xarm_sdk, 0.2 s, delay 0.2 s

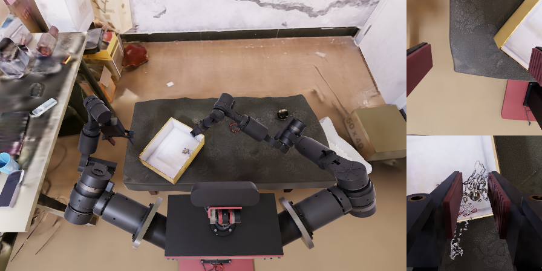R 470 105 199, 31 31 -90, 72 -69 0, 24. L 383 467 245, 2 -2 -100, 4 -100 2, 86. Camera -170 39 1327, 48 2 -88, -1 -100 -2
right.set_servo_cartesian([470.0, 104.9, 199.5, 179.7, -26.1, 46.1])
right.set_gripper_position(238)
left.set_servo_cartesian([382.7, 466.7, 244.7, 178.9, -1.0, 2.5])
left.set_gripper_position(850)

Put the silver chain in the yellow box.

right.set_servo_cartesian([457.9, 127.4, 197.8, 179.6, -26.7, 46.7])
right.set_gripper_position(177)
left.set_servo_cartesian([382.6, 466.7, 244.7, 178.9, -1.0, 2.5])
